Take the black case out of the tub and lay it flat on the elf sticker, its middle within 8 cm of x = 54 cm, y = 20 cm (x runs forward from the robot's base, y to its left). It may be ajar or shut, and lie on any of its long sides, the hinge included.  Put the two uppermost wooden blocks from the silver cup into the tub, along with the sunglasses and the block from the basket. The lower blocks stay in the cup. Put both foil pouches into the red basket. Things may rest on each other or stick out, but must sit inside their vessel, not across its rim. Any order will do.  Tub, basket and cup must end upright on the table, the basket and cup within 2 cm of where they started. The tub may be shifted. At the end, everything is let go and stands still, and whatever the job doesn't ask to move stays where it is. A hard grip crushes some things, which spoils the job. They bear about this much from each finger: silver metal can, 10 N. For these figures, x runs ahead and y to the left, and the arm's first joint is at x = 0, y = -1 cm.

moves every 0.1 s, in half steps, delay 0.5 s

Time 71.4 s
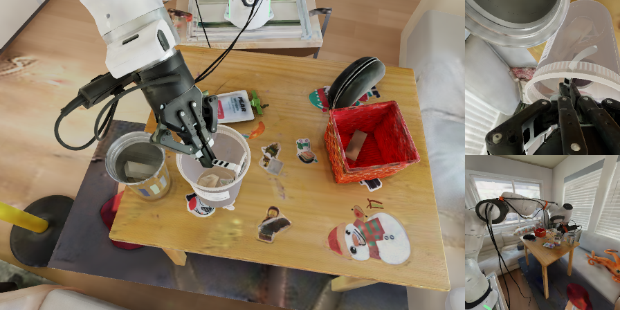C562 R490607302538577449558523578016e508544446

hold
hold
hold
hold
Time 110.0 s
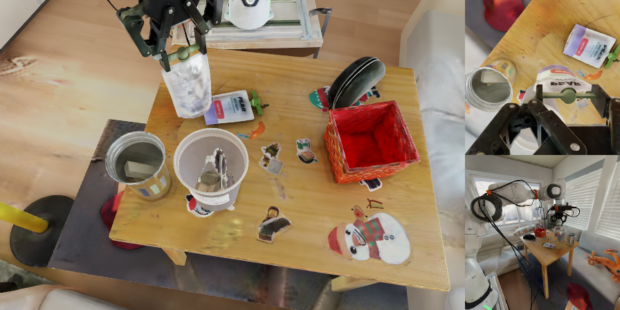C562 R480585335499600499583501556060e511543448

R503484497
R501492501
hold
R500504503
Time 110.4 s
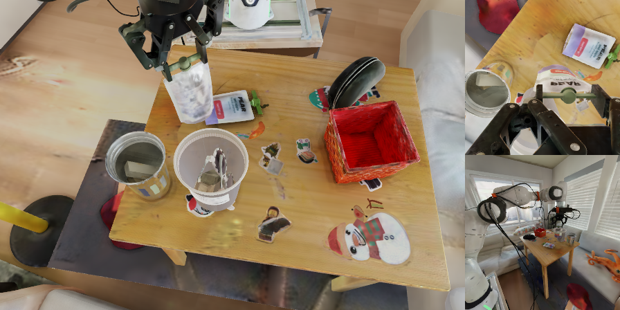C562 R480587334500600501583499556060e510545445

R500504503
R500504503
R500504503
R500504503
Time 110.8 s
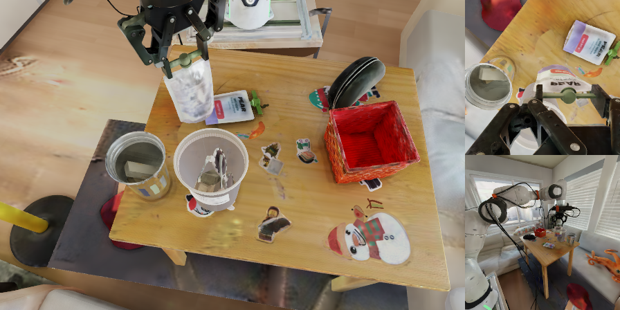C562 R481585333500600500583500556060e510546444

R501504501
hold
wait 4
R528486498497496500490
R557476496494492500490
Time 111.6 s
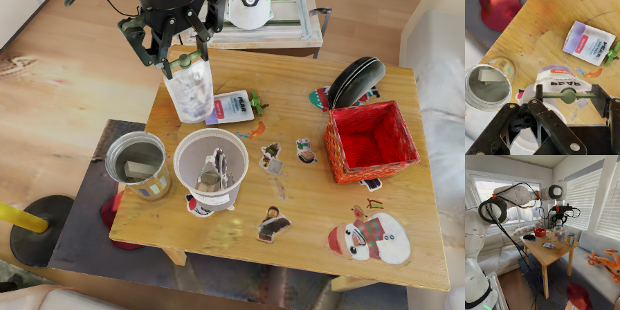C562 R481586333500600500583500556060e510546444

R581464495493490501490
R568466496493492501490
R568464499491494503490
R567466497491496503490
R574464499493496504490
R555472500494498506490
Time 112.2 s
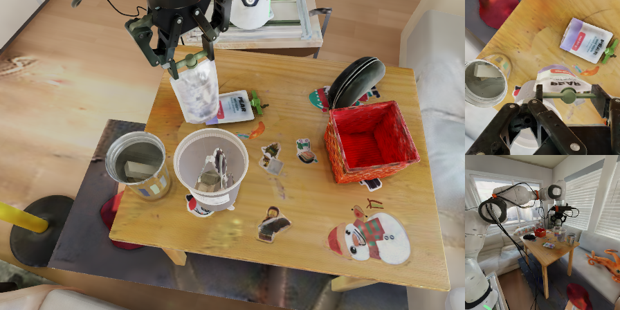C562 R485585333501600499581500558060e511545445

R559472499494496506490
R562470496491494505490
R568470493491492505490
R578468492491490505490
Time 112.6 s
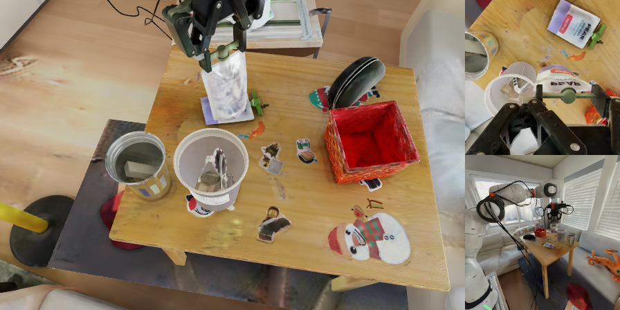C562 R498579331502600495577501563060e514544447

R582468491491486505490
R567472492493488507490
R567474486491484508490
R570476483491480508490
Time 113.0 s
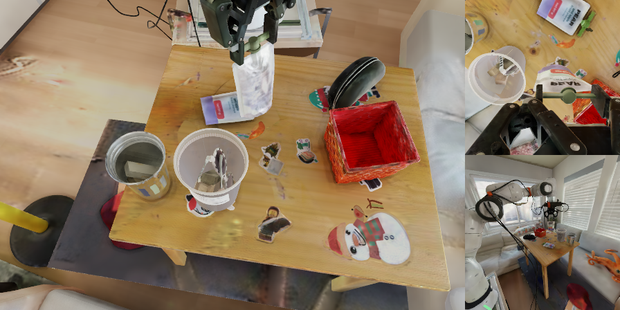C562 R508575331502600493574503567060e517542448

R548482484491484508490
R547488480493476510490
R549494476493470510490
R553502472493462513490
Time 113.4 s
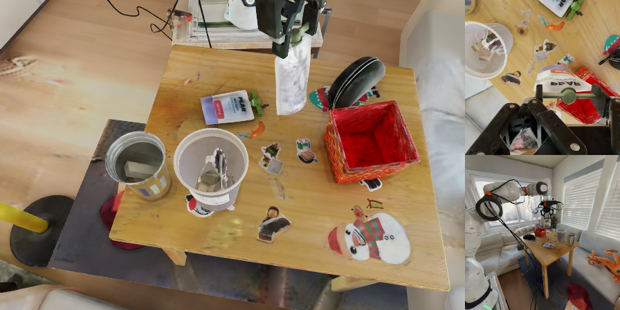C562 R522572330504599490568505573060e520542450

R556510469493458513490
R552520464494454514490
R546528462494450514490
R538534458494448514490
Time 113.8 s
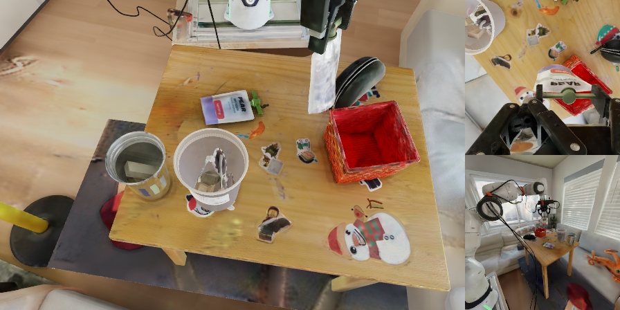C562 R533570330505599488559507580060e523542450

R532538458494446514490
R529540458494446514490
R529540458494444514490
R528544460497446514490
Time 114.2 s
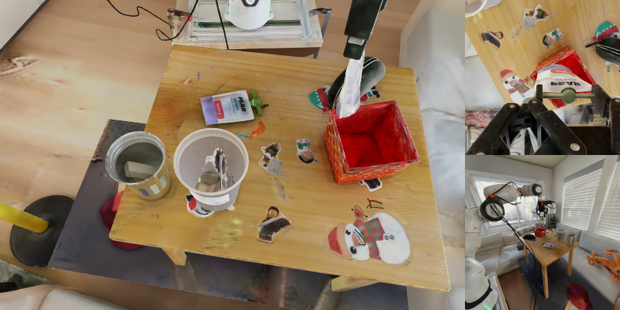C562 R542572328506599487543509590060e525544448

R528550460497448514490
R516566465501462513490
R506582469505472511490
R496578473507482510490
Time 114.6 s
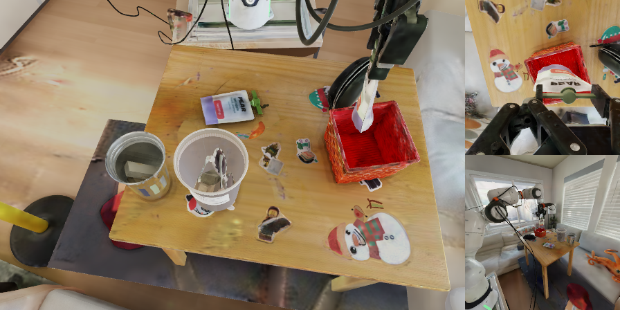C562 R549578325506599488517511598060e527547445

R491580476508490509490
R488572478507494507490
R488564481507496507490
R490556484506496506490
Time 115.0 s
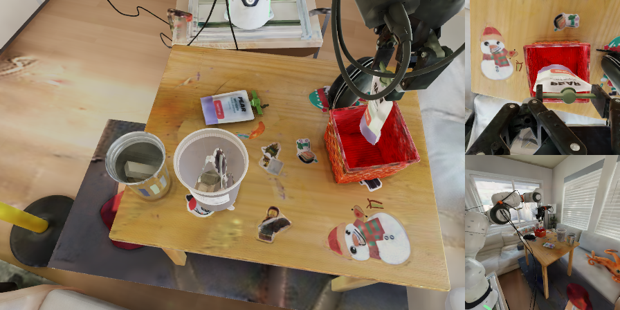C562 R555588323505600492492509599060e529551441

R492546486503496506490
R492534486503498506490
R490528487
R489524488
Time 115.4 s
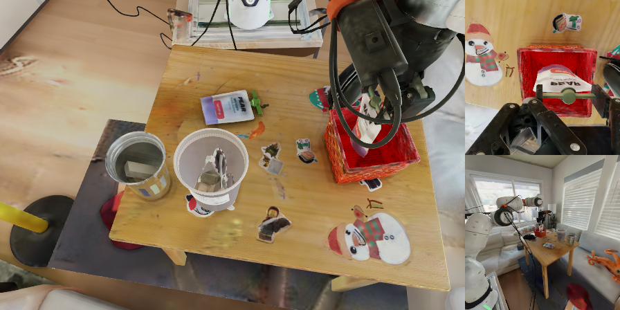C562 R555600322503600498488502599060e530555438

R489522488
R490522490
R490520493
R489518494
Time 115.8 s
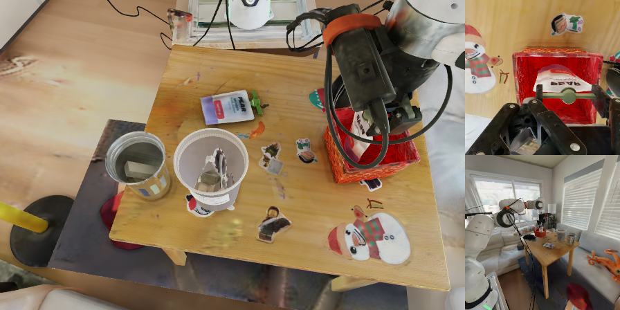C562 R555606322502600501488499599060e531557436

R490516496
R490512498
R490506498
R492502500497496503517
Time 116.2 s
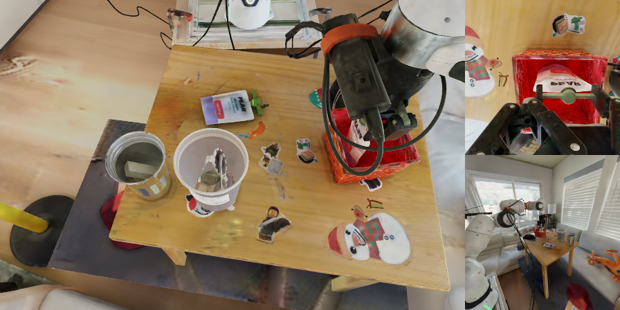C562 R555608321502600501488499599060e531558436

R492500500497496503517
R490498501498496504517
R490498501498498504511
R491498503
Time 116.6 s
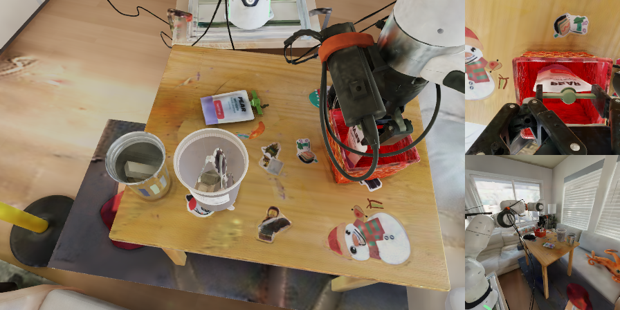C562 R554611321502600501489499599060e531558436

R494500503
hold
hold
hold
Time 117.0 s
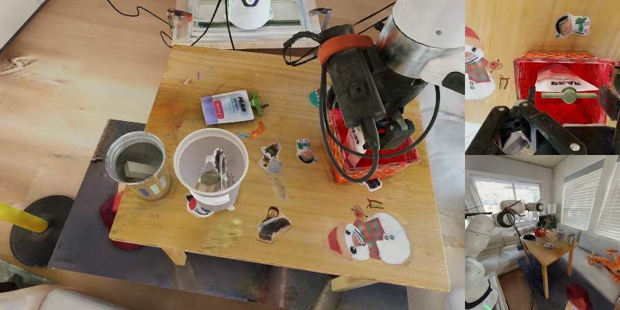C562 R554610320502600501488500599076e531557436

hold
hold
hold
hold
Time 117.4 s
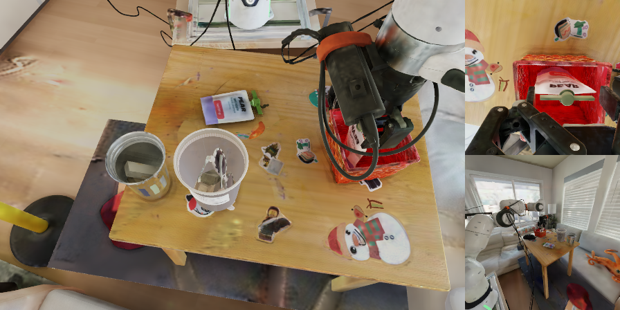C562 R553610321500600500487500599077e531556437

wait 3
R499462499
R497426500496500501500
R475440521497498511500e498476521
R452472540497498520500
R439508558501498527500
R435534568501498527500
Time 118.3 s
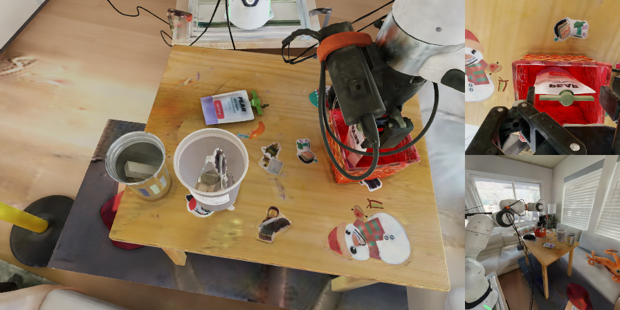C562 R553610321500600500487500599077e531556437

R433544575499498528500
R430546580498498527500
R449534568498500518500
R450532570498502518508
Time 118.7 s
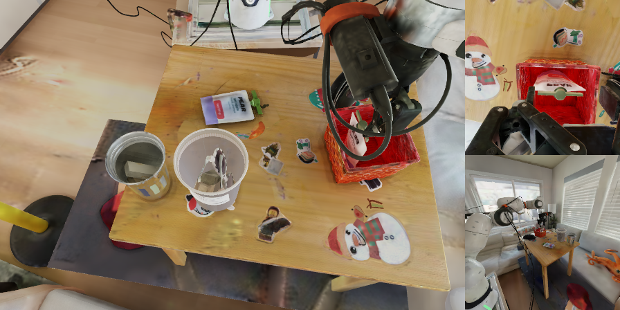C562 R548603323492600497486502599077e530552441

R445532569495502521508
R436536569494504525506
R453528555494504517500
R452528557494504517500
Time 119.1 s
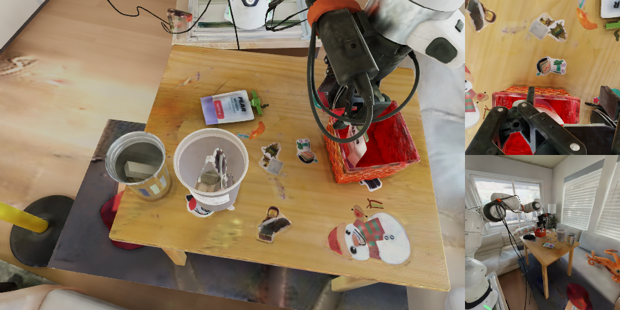C562 R539609330477597496482500598077e530543450

R445528558492504521500
R441528559491504522500
R454522550491504517500
R459518544491504514500
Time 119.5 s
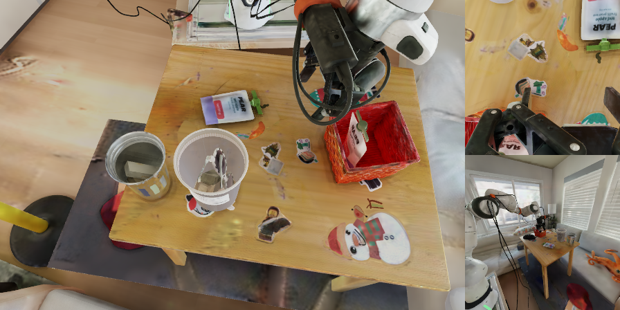C562 R531614338466594494480499598085e528537458

R462512536493504513500
R464510532493506513500
R468508525491506511500
R474504519491506508500
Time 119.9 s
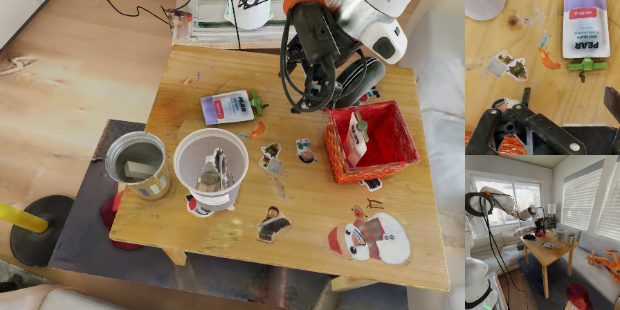C562 R523619346455589492479498598085e525534465

R478502515491506505500
R480498511491506505500
R480496508491506505500
R480496508491506505500
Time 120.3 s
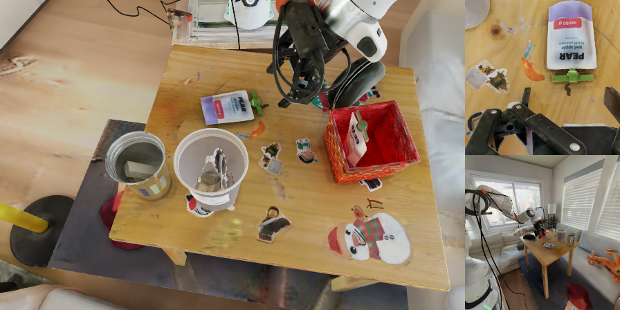C562 R518622351449586491478497597085e523532469

R481496507491506505500
R484494504493508504500
R489492500493508501500
R492490494493508501500
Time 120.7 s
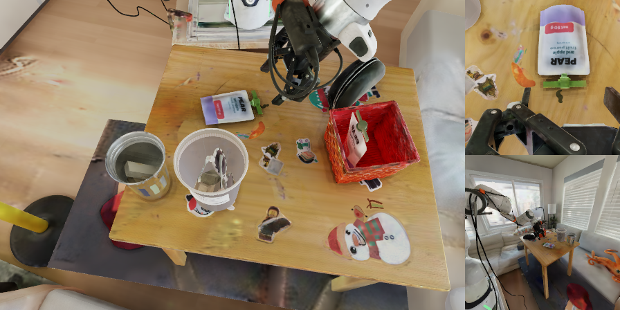C562 R515624354446584490477497597085e522531471

R493488493493508501500
R495488491493508501500
R495488491492508500500
R495488491494506500500
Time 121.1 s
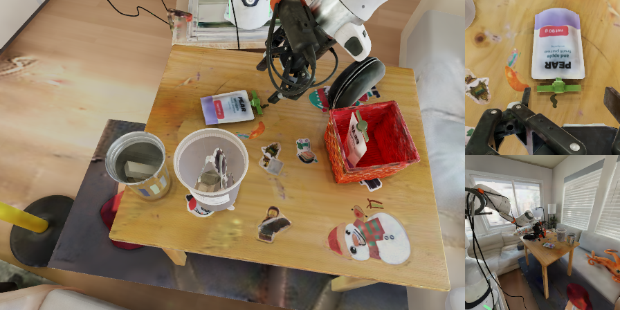C562 R514625356444582489477497597085e521530472

R496490493
R497494494
R500496494
R502498496
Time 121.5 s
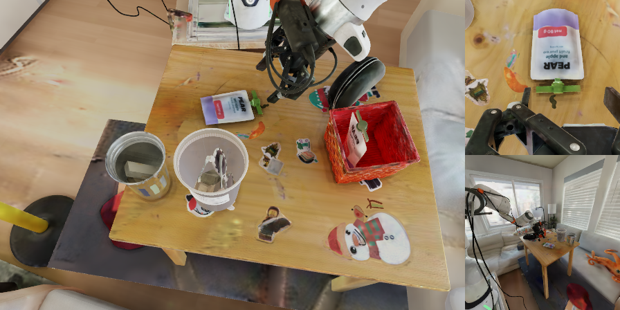C562 R514625356444582489478498598085e521530472

R502498496
hold
hold
hold
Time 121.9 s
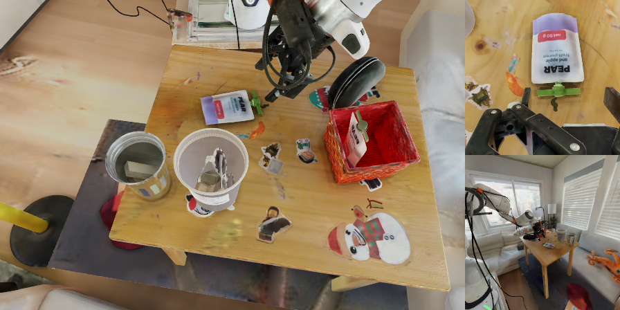C562 R513624355444582488480500598085e521530473

hold
hold
hold
hold
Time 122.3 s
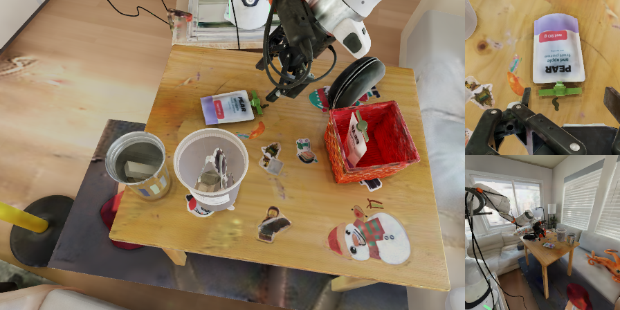C562 R513623355444582488480501598085e521530473

hold
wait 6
R494524500500498500500
R489544500500494500500
R487556498500494500500
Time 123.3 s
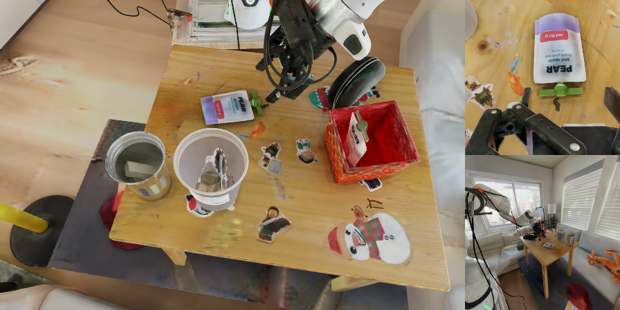C562 R513624355444582488480500598085e521530472

R487562498499492499500
R490546498497494497500
R493538498497496497500
R494532500496496496500
R497530500496496496500
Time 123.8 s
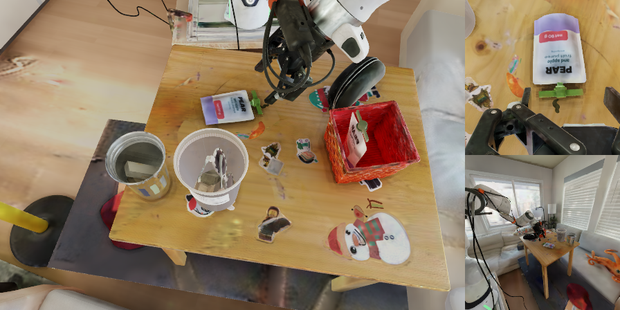C562 R512626355443581489479499598085e522531471

R497532500496496496500
R496532501496498496500
R496530501496498496500
R496530501496498496500
